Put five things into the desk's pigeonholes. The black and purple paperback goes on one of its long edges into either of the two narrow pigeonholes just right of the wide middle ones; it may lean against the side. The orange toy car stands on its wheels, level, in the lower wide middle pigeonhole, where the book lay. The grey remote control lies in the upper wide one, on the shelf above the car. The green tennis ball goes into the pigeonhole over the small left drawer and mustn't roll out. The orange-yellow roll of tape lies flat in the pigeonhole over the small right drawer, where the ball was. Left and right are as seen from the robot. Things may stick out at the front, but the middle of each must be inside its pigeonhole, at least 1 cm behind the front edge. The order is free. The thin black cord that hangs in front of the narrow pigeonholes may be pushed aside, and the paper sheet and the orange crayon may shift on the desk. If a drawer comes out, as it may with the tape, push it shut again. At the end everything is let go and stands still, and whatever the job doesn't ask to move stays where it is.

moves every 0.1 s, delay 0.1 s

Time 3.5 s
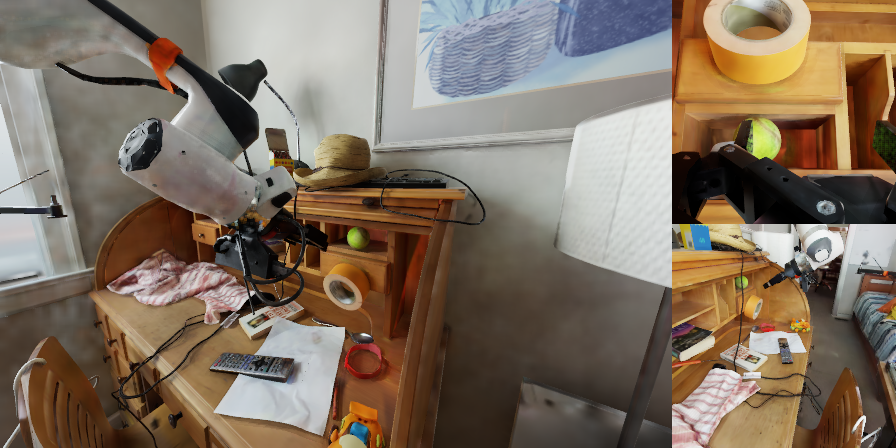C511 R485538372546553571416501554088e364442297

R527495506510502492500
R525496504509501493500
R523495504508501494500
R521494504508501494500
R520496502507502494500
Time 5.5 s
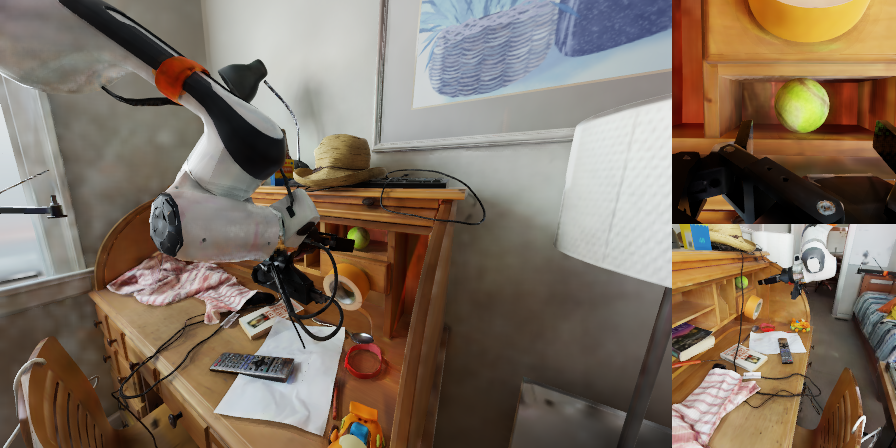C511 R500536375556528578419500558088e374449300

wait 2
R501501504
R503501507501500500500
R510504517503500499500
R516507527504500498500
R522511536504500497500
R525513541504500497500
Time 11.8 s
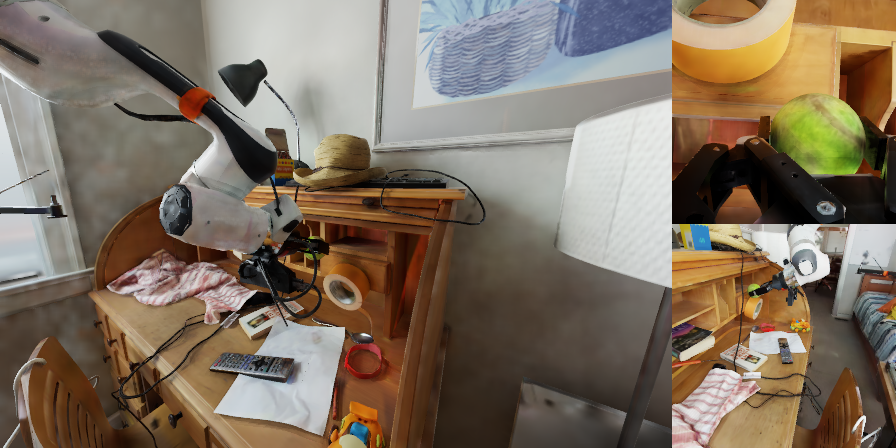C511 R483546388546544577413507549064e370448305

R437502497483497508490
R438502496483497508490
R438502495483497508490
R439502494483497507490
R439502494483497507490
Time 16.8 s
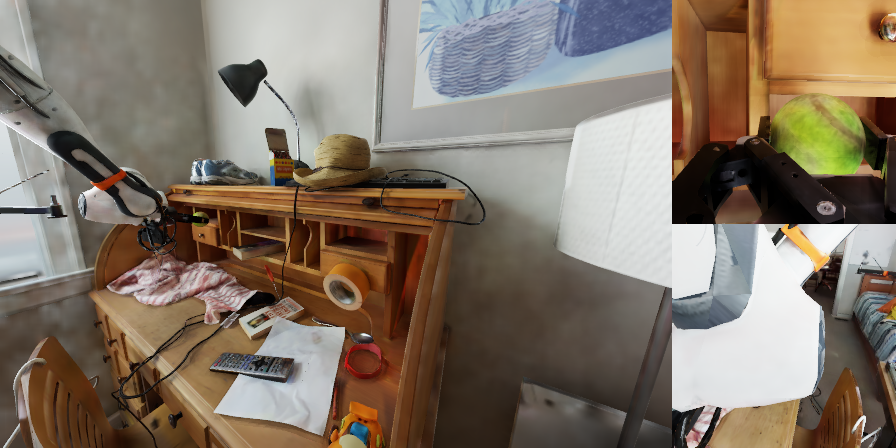C511 R355541475540526588409500542064e334452329

R482498517506497498490
R483499514505497499490
R484500512504498499490e504507507
R487501508503498500490e506505505
R489501507503498500490
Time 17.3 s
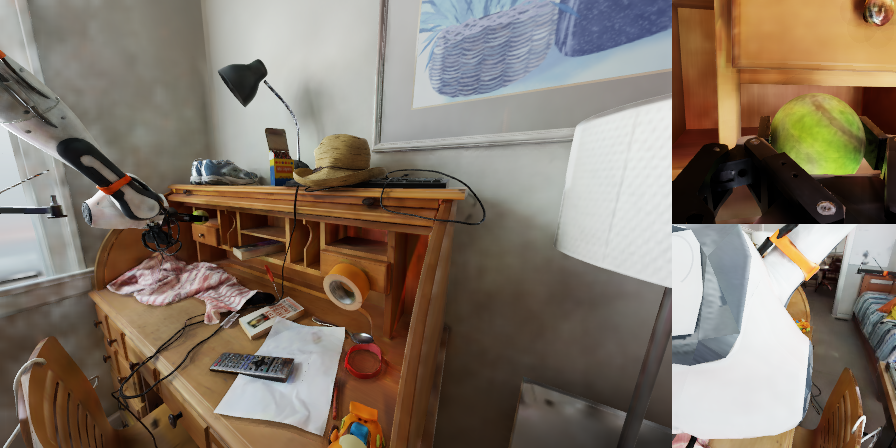C511 R351539480539518590408500539064e334455332

R491501507
R491500507502498499490
R490501507
R490501504
R492502502e505502502
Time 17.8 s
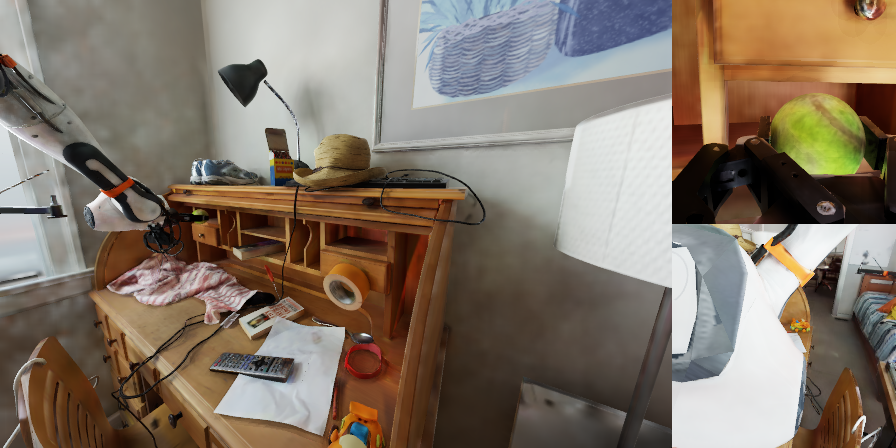C511 R349539483538514591408501538064e335456334

R493502501e505501501
R494502500
R495502500
R495502500
R495501500
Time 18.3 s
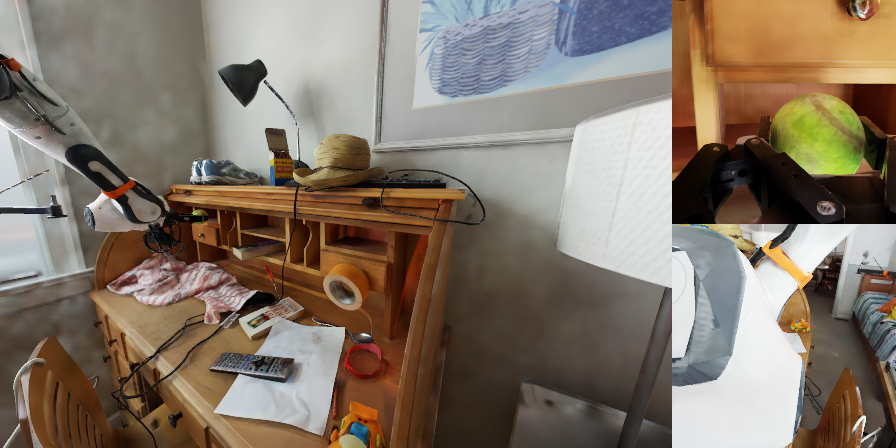C511 R348539483537514592407499538064e336457334

R497501499
hold
hold
hold
hold
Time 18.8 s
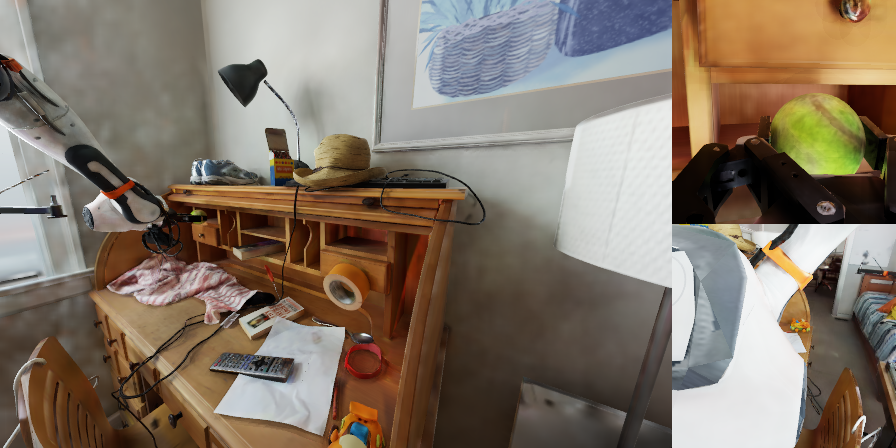C511 R347539483537514592407500537064e336457334

R501500501
R501500503
R504500509
R505500515
R508501522
R509502527e512519516
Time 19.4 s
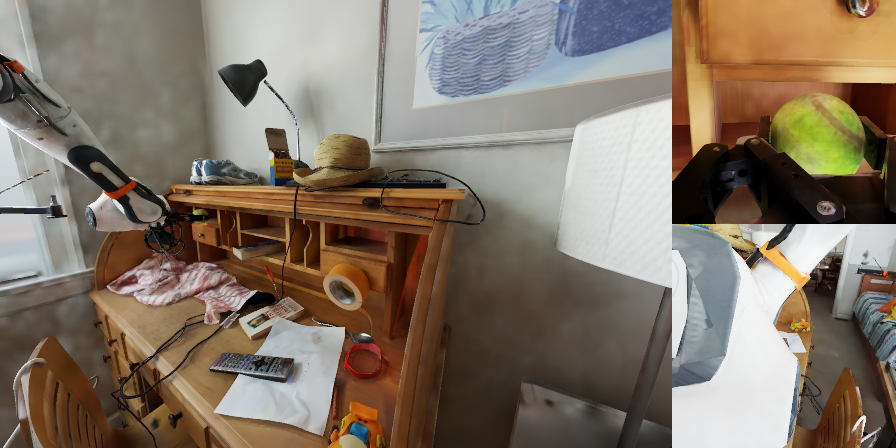C511 R349539485537514592407501537064e337458335

R509503530e514522517
R510503531
R510504532
R508503530
R504503524
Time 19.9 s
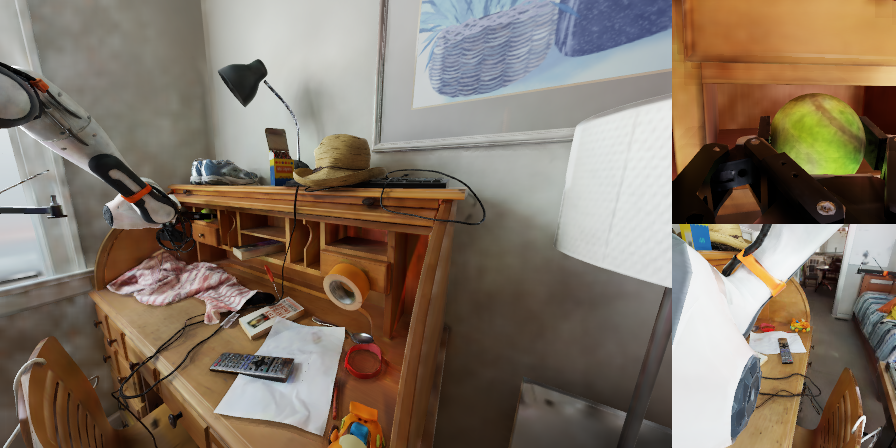C511 R353538494538514592408501538064e340464340

R502503521
R500503519
R500502517
R501502515
R500503512
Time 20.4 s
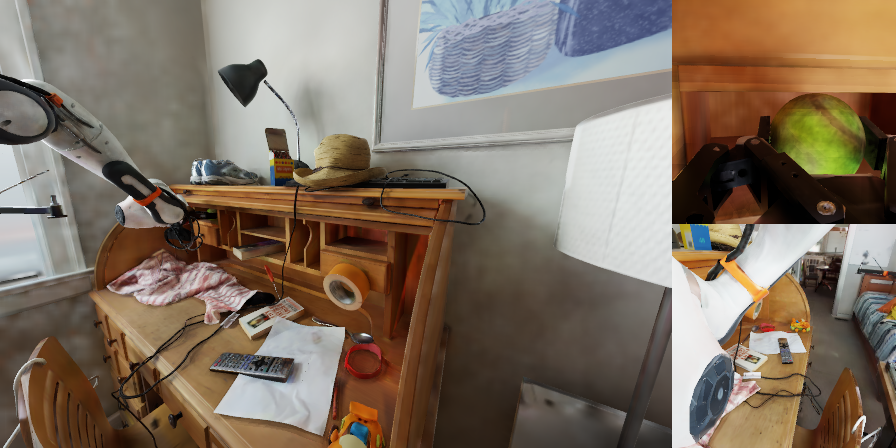C511 R355539500537513592407501537064e342469343

R500504511
R500504511
R500504511
R500504509
R499503507
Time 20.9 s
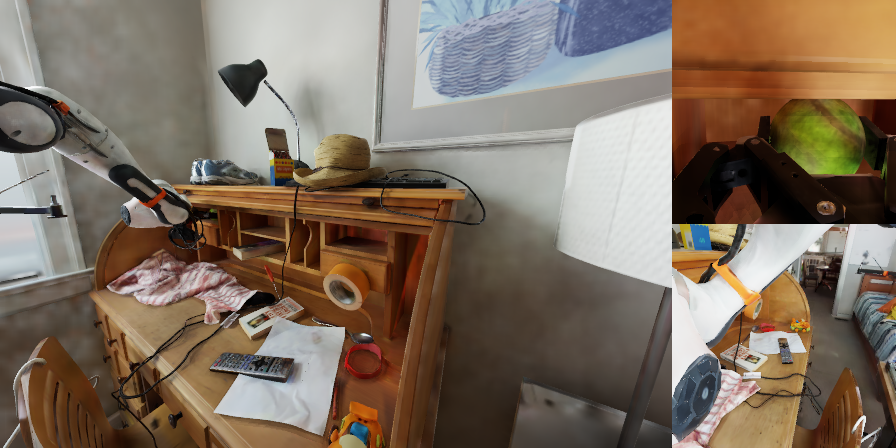C511 R356539503537513592407501537064e342473345

R498503504
R497503503
R496502502
R496502502
R497501502
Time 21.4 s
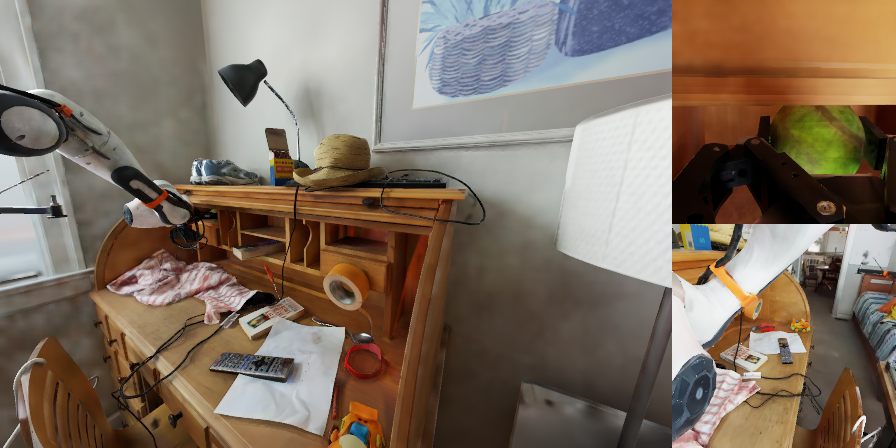C511 R356539504537514592407501537064e343474346

R498501501
hold
hold
hold
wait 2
R499500500501500500524
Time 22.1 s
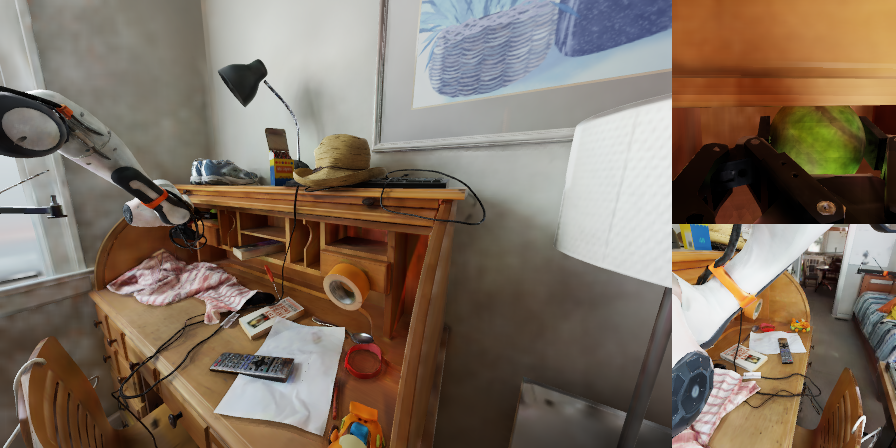C511 R356540504537515592407500537064e343474346

R500500500501500500524
R500500500501500500524
R501500500501500500517
R501500500501500500507
hold
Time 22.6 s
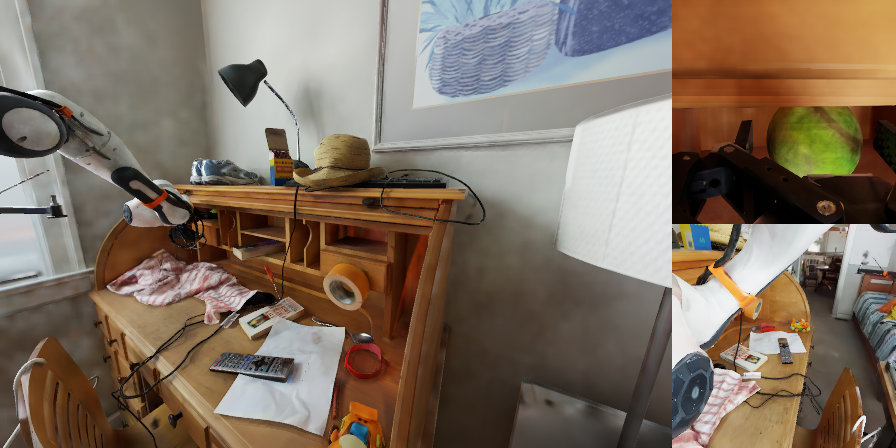C511 R355540504537515592407500537088e342474346

hold
hold
hold
hold
hold
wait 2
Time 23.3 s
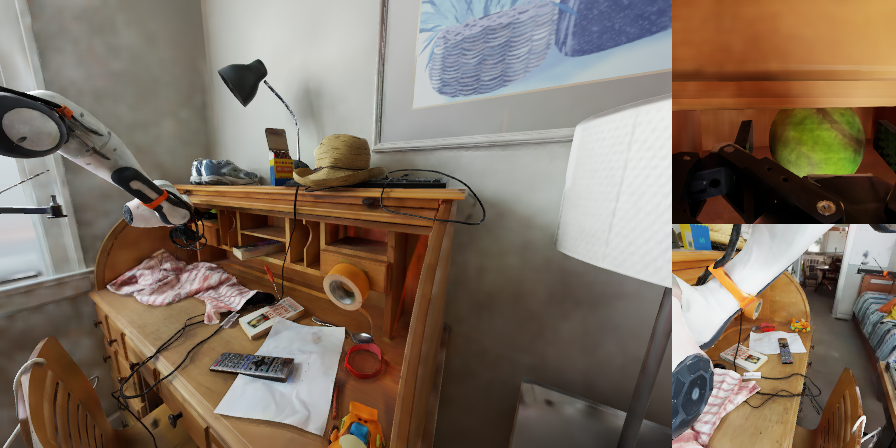C511 R356540505537514592407500537088e342474346

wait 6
R500500499
R498500494
R496500489
R490500475
R485498461
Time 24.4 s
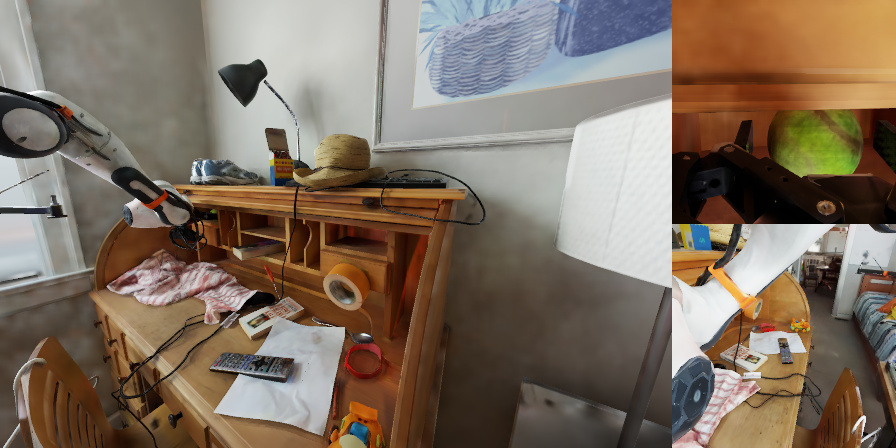C511 R355540504537514592407499537088e342474346

R486495461
R485492454
R485490448
R488491453
R492494448497502497500
